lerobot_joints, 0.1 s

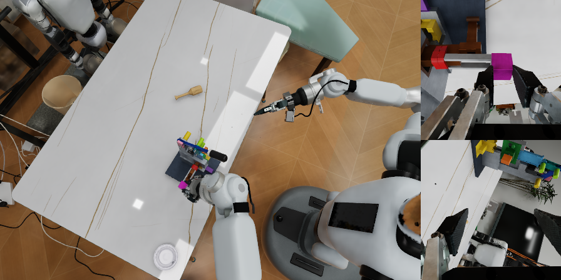R joints -103 29 66 120 -44 32 -7, 464 -247 156, 73 63 -24, -4 40 92, 85. L joints -50 -55 75 -99 22 -27 68, 590 117 139, 51 3 -86, 8 99 8, 27. Camera 450 205 1100, 13 -28 -95, -91 -41 0
{"right_j1.pos": -103.0, "right_j2.pos": 29.3, "right_j3.pos": 65.5, "right_j4.pos": 120.4, "right_j5.pos": -43.8, "right_j6.pos": 32.1, "right_j7.pos": -6.7, "right_grip.pos": 83, "left_j1.pos": -49.7, "left_j2.pos": -54.6, "left_j3.pos": 75.4, "left_j4.pos": -99.4, "left_j5.pos": 22.1, "left_j6.pos": -26.8, "left_j7.pos": 68.4, "left_grip.pos": 26}

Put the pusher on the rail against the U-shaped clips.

{"right_j1.pos": -103.0, "right_j2.pos": 29.3, "right_j3.pos": 65.5, "right_j4.pos": 120.4, "right_j5.pos": -43.8, "right_j6.pos": 32.1, "right_j7.pos": -6.7, "right_grip.pos": 83, "left_j1.pos": -49.7, "left_j2.pos": -55.4, "left_j3.pos": 75.3, "left_j4.pos": -99.3, "left_j5.pos": 21.8, "left_j6.pos": -26.3, "left_j7.pos": 68.7, "left_grip.pos": 0}
